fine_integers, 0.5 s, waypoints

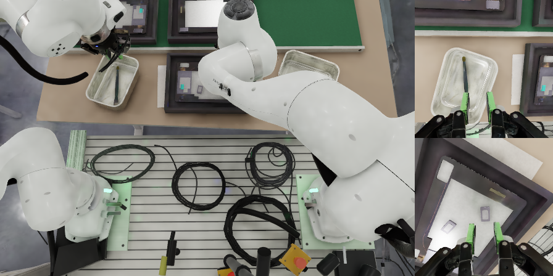R 336 -63 70, 1 0 -100, -87 -50 -1, 25. L 379 285 161, 18 0 -98, 1 -100 0, 24. Camera -144 10 973, 31 0 -95, 0 -100 0
33566,-6298,7009,-27182,15715,-153,2462,37882,28542,16090,31273,85,2784,2385

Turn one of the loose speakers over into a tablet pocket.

33321,-6293,6996,-27235,15664,-88,2402,37718,28567,15810,31319,94,2664,2375
